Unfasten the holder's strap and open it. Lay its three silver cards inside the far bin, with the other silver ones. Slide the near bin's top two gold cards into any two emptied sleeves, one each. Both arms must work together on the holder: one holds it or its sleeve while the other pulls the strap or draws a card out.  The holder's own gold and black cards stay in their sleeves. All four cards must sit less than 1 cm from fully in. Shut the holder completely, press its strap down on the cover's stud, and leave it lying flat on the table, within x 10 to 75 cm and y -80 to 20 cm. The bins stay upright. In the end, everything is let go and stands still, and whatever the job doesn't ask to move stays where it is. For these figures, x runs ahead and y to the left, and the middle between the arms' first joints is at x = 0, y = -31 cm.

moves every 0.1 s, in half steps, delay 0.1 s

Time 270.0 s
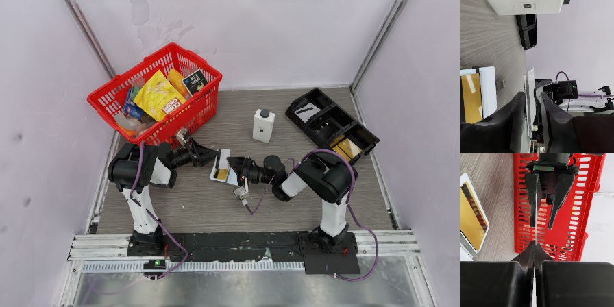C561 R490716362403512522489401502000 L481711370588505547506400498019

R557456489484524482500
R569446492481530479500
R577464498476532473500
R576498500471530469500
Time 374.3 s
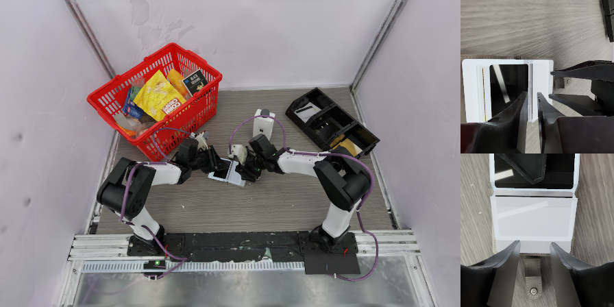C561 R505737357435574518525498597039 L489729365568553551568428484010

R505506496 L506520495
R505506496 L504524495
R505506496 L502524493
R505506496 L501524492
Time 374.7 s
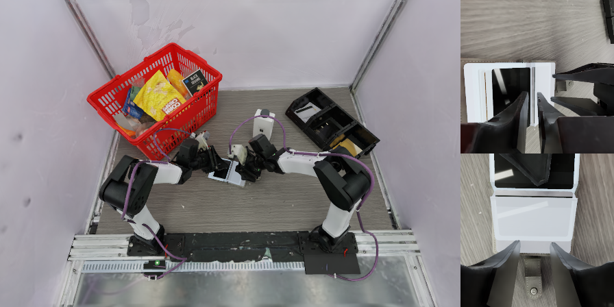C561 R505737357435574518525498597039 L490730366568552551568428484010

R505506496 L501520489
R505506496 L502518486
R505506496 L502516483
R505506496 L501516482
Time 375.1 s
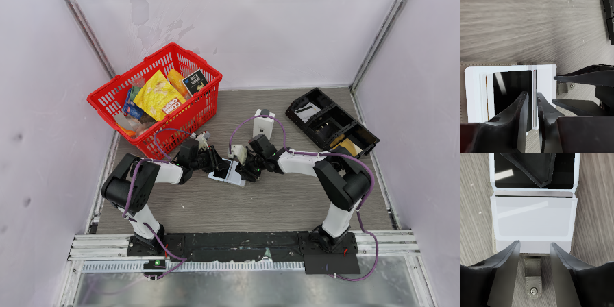C561 R505737357435574518525498597039 L490731367568552552567428483010

R505504496 L499518483
R505506496 L499518483
R505506496 L498518484
R505506496 L499514488
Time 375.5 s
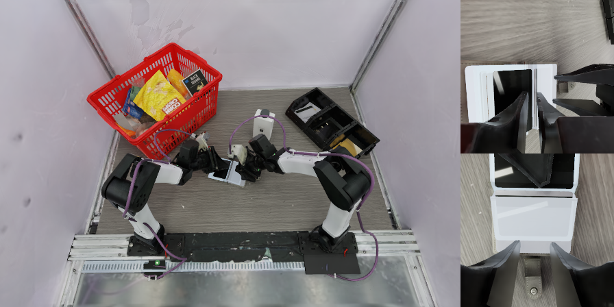C561 R505737357435574518525498597039 L490731367569551552567428483010

R505506496 L499514488
R505506496 L499514488
R505506496 L499514488
R505506496 L498514491
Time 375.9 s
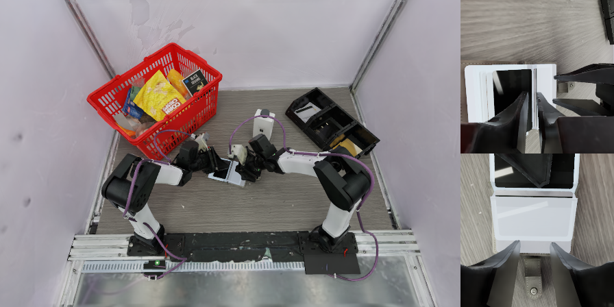C561 R505737357435574518525498597039 L490731366569550553567428482010

R505506496 L498512491
R505506496 L497510492
R505504496 L497510492
R505506496 L497510492
R505506496 L497510492
R505506496 L498510494
R505506496 L497510492
R505506496 L498510494
R505496496 L498508494
R505486496 L498508494
R505476496 L499506496
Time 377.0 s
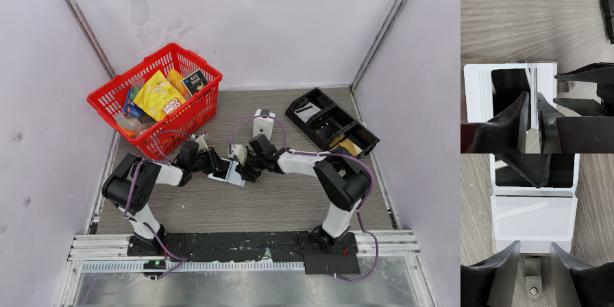C561 R506737357436575518525499597039 L490731366569550552567428482010

R502466499 L499506496
R481466507 L499506496
R458462517504500505500 L499506496
R435456530507500509500 L501500494
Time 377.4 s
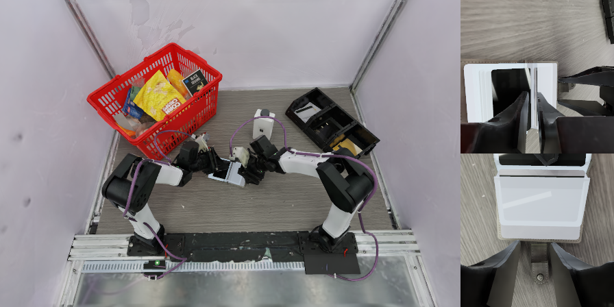C561 R510737354442580515526501597039 L490731366569550552567428482010

R423454537509500515500 L501496494
R421458536511500517500 L502494496
R433468531509500518500 L504488495
R442474530509502518500 L506484495
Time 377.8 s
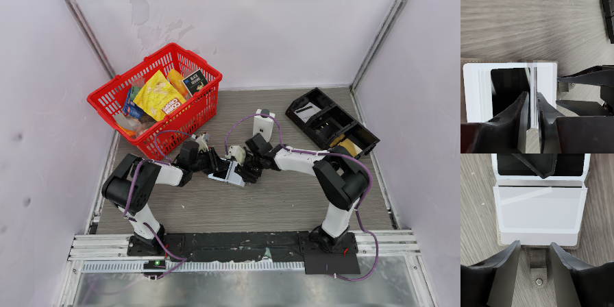C561 R507737355444581514526501597039 L490731366569551552567428483010

R442474530510500520500 L505482496
R444480528510500520500 L502480506
R444486528510500520500 L499476516507496499500
R446486529510500520500 L500472520509496498500
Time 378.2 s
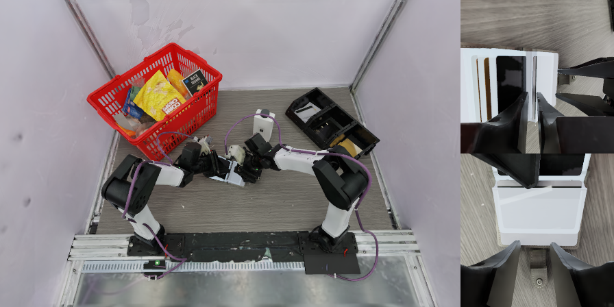C561 R507737355444582515527501596039 L491733362569555547568428485010

R448492528510498520500 L498470524510496497500
R450498526512498519500 L497470525512494496500
R450498526512498519500 L498470527512494496500
R450498526512498519500 L498470527512496496500
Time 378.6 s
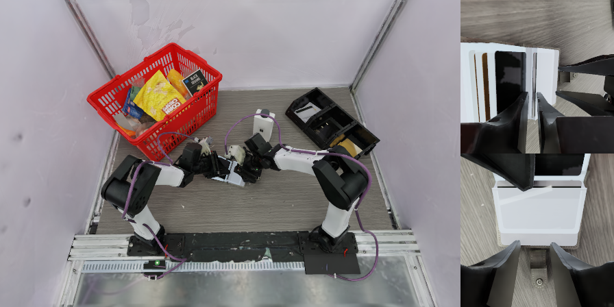C561 R507737355444582515527501596039 L491733361569556546568428486010

R450498526510498520500 L500472526512496496500
R450496526512498519500 L501472524512496496500
R450496526512498519500 L504476522512498496500
R450498526512498519500 L508480514509500495500
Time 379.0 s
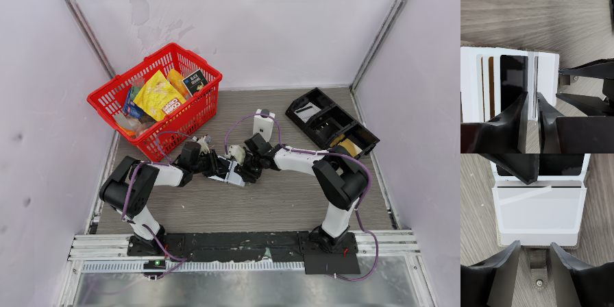C561 R507737355444582515527501596039 L490732363567556549569429487010

R450498526512498519500 L510482510508502494500
R450496526512498519500 L511484507508504494500
R451496528512498519500 L509486505506504495500
R451496528512498519500 L508490501505504496500
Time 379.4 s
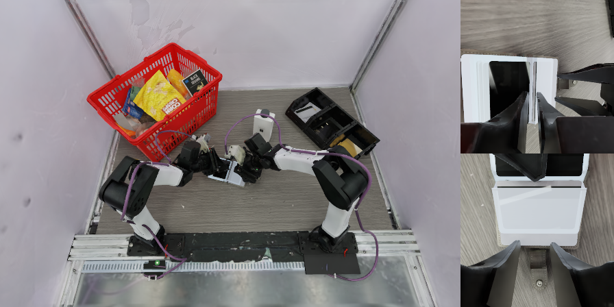C561 R507737355444581515527501596039 L490731364567554551569429485010

R450498526512498519500 L506494498
R450498526512498519500 L505498496
R450498526512498519500 L504500495
R450496526512498519500 L504500495
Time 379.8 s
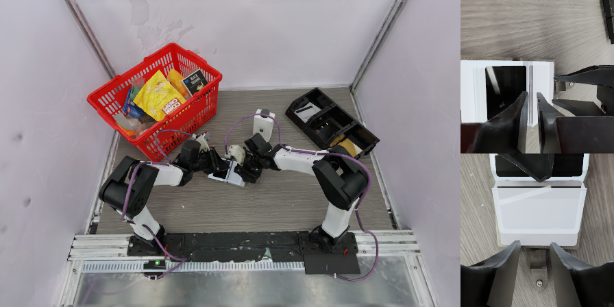C561 R507737355444581515527501596039 L491730365568552552568428484010

R450496526512498519500 L502502496
R450498526512498519500 L500502497
R450496526512498519500
R450496526512498519500
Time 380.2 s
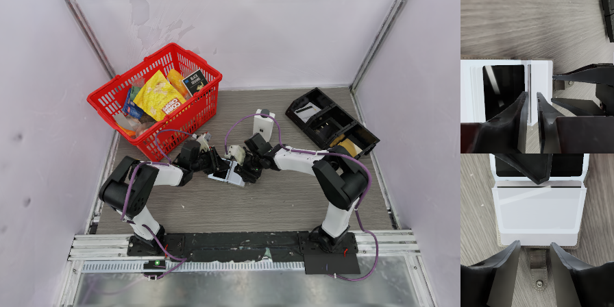C561 R507737355444581515527501596039 L491730365568552551567428483010

R450496526512498519500
R450498526512498519500
R469486522512498519500
R488476517512498519500
R495458514512498519500
R500438510508498517500
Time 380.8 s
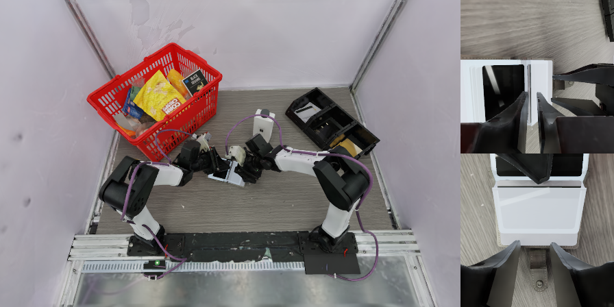C561 R508737355442580516526500596039 L491730365568552551567428483010

R484424512507498515500
R457408520509496518500
R437416526512494521500
R426424535514496522500
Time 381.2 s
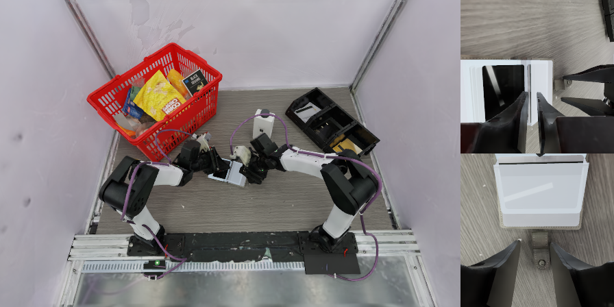C561 R512734354445583514528502596039 L491730365568552551567428483010

R426436535514496522500
R426446529512496521500
R428452531512498521500
R429458532510498520500
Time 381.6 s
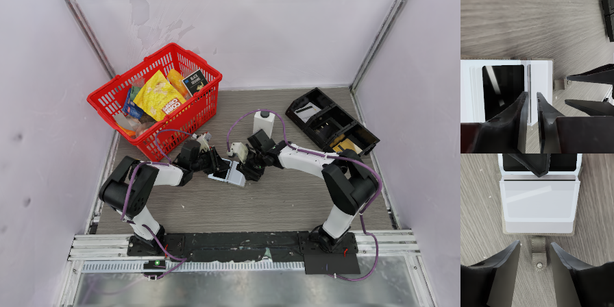C561 R509731354444582515527501596039 L491730365568552551567428483010

R430458531510500520500
R433456531513500520500
R439454532513500520500
R443454531513500520500
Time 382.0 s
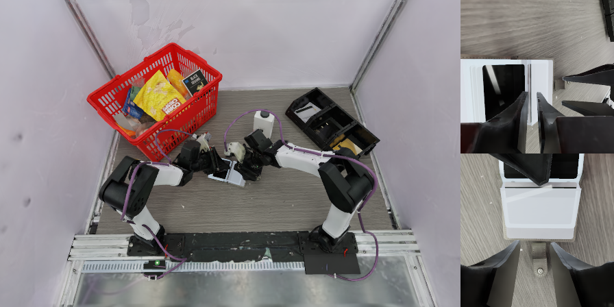C561 R507732355445582514527501596039 L491730365568552551567428483010

R443454531512500521500
R443454531512500521500
R443454531512500521500
R448458528512498521500
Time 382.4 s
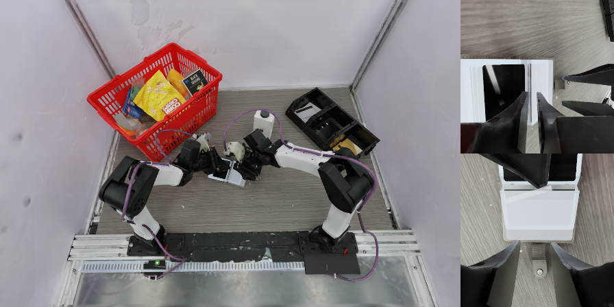C561 R505730356443581515527501596039 L491730365568552551567428483010

R457468520511498517500
R471482512507498512500
R482488506505498509500
R489494506502498506500
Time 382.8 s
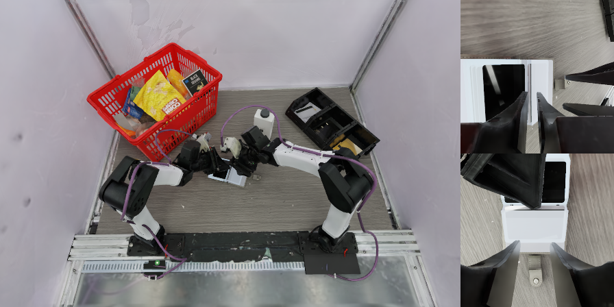C561 R500726358439577518527498596039 L491730365568552551567428483010

R497496502
hold
hold
hold
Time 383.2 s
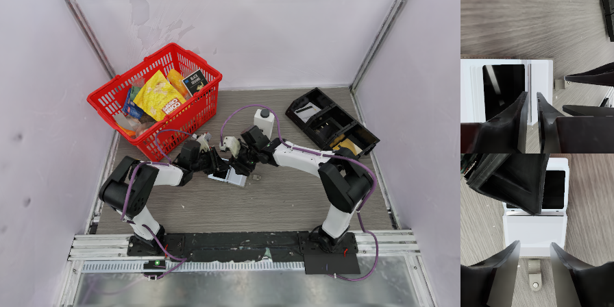C561 R499726358437576518526499596039 L491730365568552551567428483010

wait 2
R500520500
R498534501
R498540501
R503546498
R506544495
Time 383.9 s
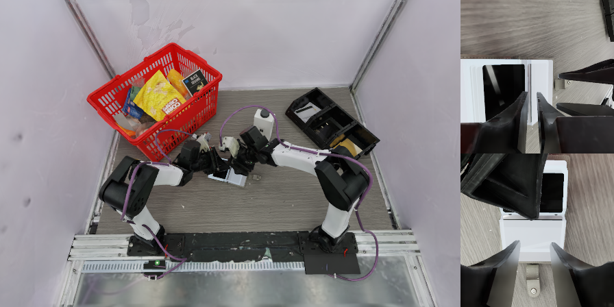C561 R498729360436575519526498596039 L491730365568552551567428483010

R508542491
R509540493
R513540490
R513536490
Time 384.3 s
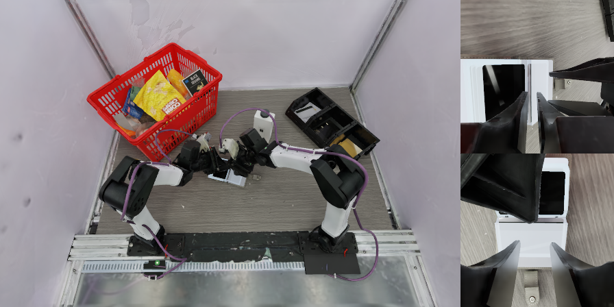C561 R498732360436575519526498596039 L491730365568552551567428483010

R516536488
R517534489
R516532488
R514526489
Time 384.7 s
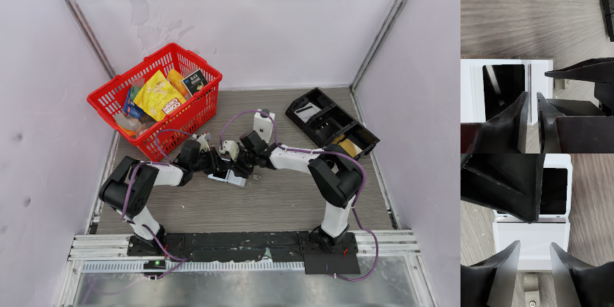C561 R498734360436575519526498596039 L491730365568552551567428483010

R513524487
R513522487
R513522487
R515522486
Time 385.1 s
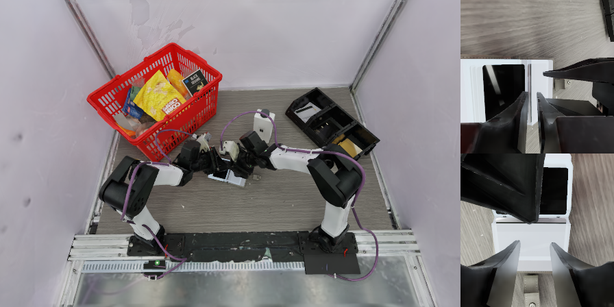C561 R498735360436574519526498596039 L491730365568552551567428483010

R513520487
R513518487496500495500
R514518489496500495500
R514518489496500495500
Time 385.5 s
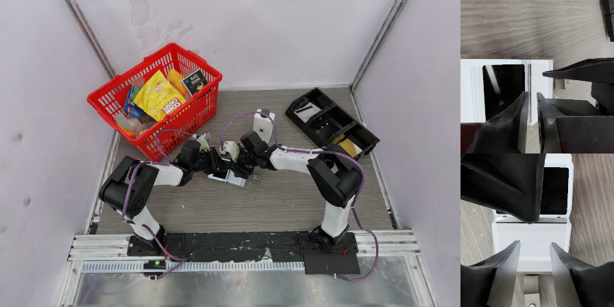C561 R498735360435574519526498596039 L491730365568552551567428483010

R514518489496500495500
R513518487498500494500 L502504499
R513518487497500492500 L502510499
R514518489497500492500 L504512499
R515518491497500492500 L508514497
R515518491497500492500 L510514497
R515518491497500492500 L510512497
R515518491497500492500 L510508497
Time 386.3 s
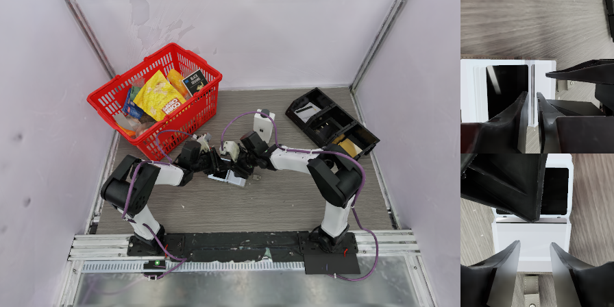C561 R498735360435574519526498596039 L491731365568553551568429484010

R515518491497500492500 L508506497
R514518489497500492500 L506506495
R514518489497500492500 L505506496
R515518491497500492500 L505506496
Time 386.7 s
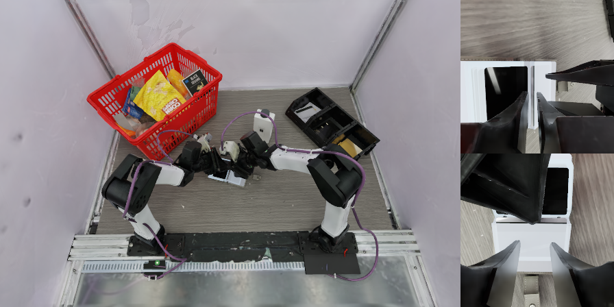C561 R498735360435574519526498596039 L492732365568552552568429483010

R515518491497500492500 L504506495
R515518491497500492500 L502506493
R514518489497500492500 L499506493
R515518491497500492500 L498506494
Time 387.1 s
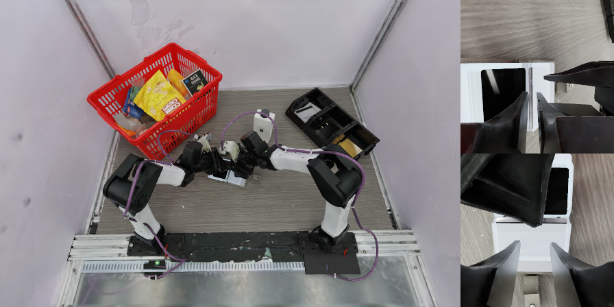C561 R498735360435574519526498596039 L492731365568551552567428482010

R515518491497500492500 L496506495
R515518491497500492500 L496506495
R514518489497500492500 L498504497
R514518489497500492500 L498504497
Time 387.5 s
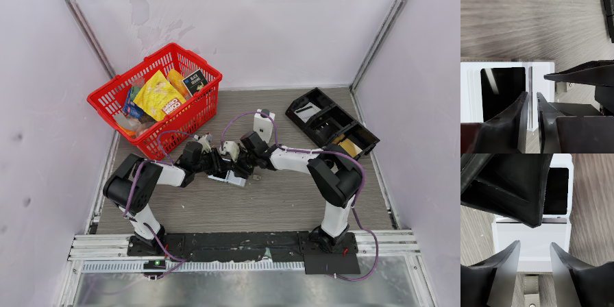C561 R498735360435574519526498597039 L492732365568551552567428483010

R514518489497500492500 L498504497
R515518491497500492500 L498504497
R515518491497500492500 L498504497
R515518491497500492500 L499504498
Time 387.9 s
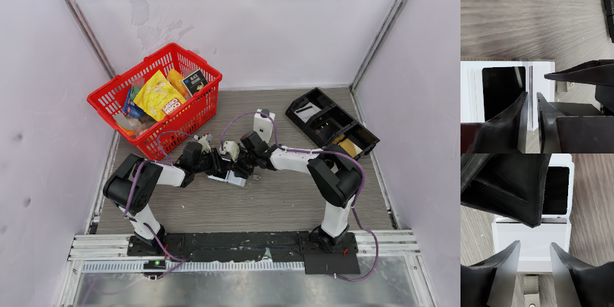C561 R498735360435574519526498597039 L492732365568552552567428483010

R515518491497500492500
R515520491497500492500
R515520491497500492500
R514518489497500492500 L502504499
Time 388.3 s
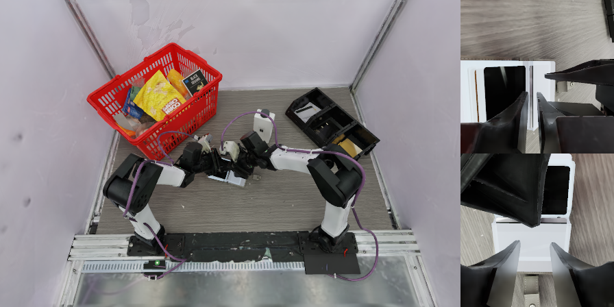C561 R498735360435574519526498597039 L492732365568552552567428483010

R514518489497500492500 L503508498
R514518489497500492500 L503506498
R515518491497500492500 L503504500
R515518491497500492500 L501500502496500488500
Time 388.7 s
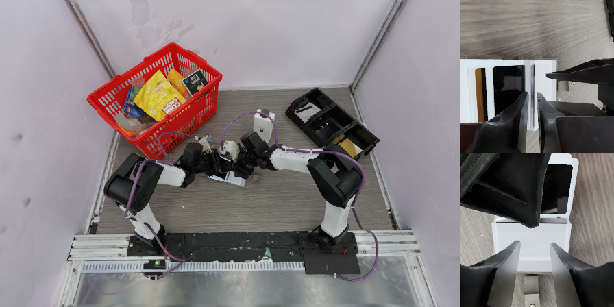C561 R498735360435574519526498597039 L493733364568552551568428483010

R515518491497500492500 L501500502494500476500
R515518491497500492500 L503500500492500466500
R515518491497500492500 L498498501492500461500
R515518491497500492500 L497496502491500459500
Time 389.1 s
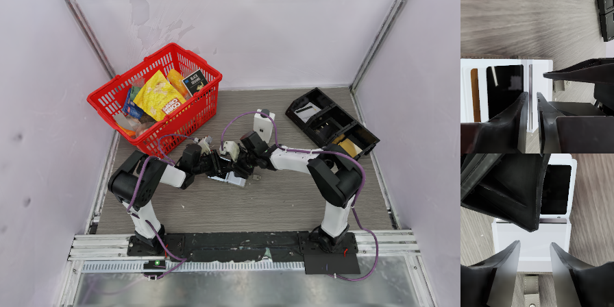C561 R498735360435574519526498597039 L494733364573547549560421485010

R514518489497500492500 L498496501491500459500
R516520488497500492500 L500498500492500471490
R514520489497500492500 L501498502497500482490
R517520489497500492500 L503496500498500491500
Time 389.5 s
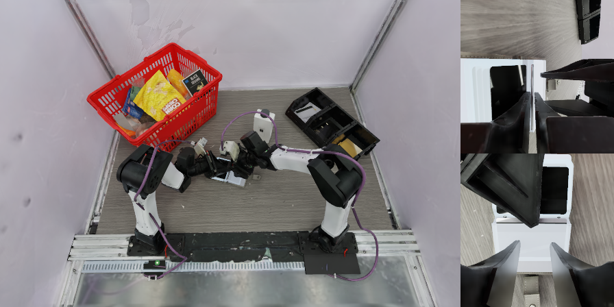C561 R498734360435573519526498597039 L493733364580535548545411490003

R517520489497500492500 L502494503
R517520489497500492500 L504494502
R517522489497500492500 L504494502
R516522488497500492500 L504496502
R516520488497500492500 L504494502
R516520488497500492500 L504494502
R517520489497500492500 L504494502
R517520489497500492500 L504494502
R517522489497500492500 L504494502
R516522488497500492500 L504494502
R516520488497500492500 L502494503
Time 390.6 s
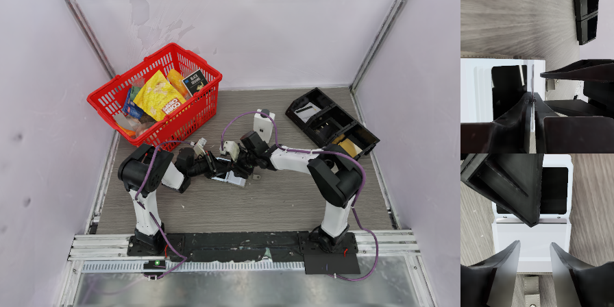C561 R498734360435573519526498597039 L493733364580535548544411491002

R516520488497500492500 L502494503
R517520489495500491500 L504494502
R517520489495500491500 L504494502
R517520489495500491500 L504494502500500497514
R517520489497500492500 L502494503500500497505
R517520489495500491500 L504494502
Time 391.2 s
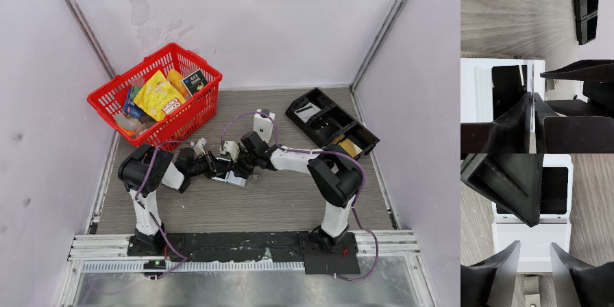C561 R498734360434573520526498597039 L493733364581534548543410491005

R517520489495500491500
R516520488494500492500 L501496502
R517520489494502492500 L501494504
R517520489494500492500 L501496504
R516520488494500492500 L501496502
R515520486494500492500 L502496503504502499505
R515520486494500492500 L501496502503502498505
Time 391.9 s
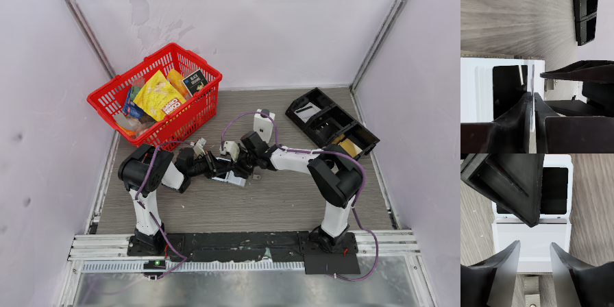C561 R498734360434573520526497597039 L493733364581535548543410492003

R515520486494500492500 L501496502503500498505
R516520488494500492500 L501496502
R516518488494500492500 L503496500
R514518489494500492500 L501498502
R516518488494500492500 L500496503
R516518488494500492500 L495496504
R516520488494500492500 L495496504
R516520488494500492500 L498496501
R515518486494500492500 L498496501503502500494
